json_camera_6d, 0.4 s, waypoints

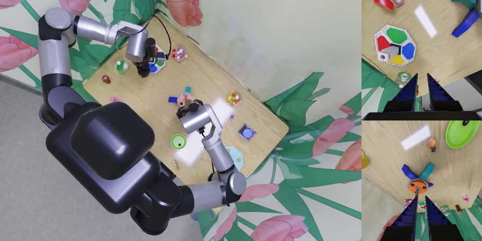R 26 -69 1107, -9 -16 98, -88 47 0, 22. L -182 -241 1142, -2 16 99, 23 96 -15, 27. Camera 1235, 0 -13 -99
{"right": {"position": [0.026, -0.069, 1.107], "rotation": [0.465, 0.865, 0.189, -0.881, 0.474, -0.002], "gripper": 0.022}, "left": {"position": [-0.182, -0.241, 1.142], "rotation": [0.973, -0.224, 0.061, 0.231, 0.961, -0.153], "gripper": 0.027}}

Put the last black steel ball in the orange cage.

{"right": {"position": [0.074, -0.044, 1.092], "rotation": [0.796, 0.535, 0.285, -0.582, 0.805, 0.116], "gripper": 0.022}, "left": {"position": [-0.165, -0.092, 1.115], "rotation": [0.784, -0.594, 0.182, 0.619, 0.770, -0.153], "gripper": 0.027}}
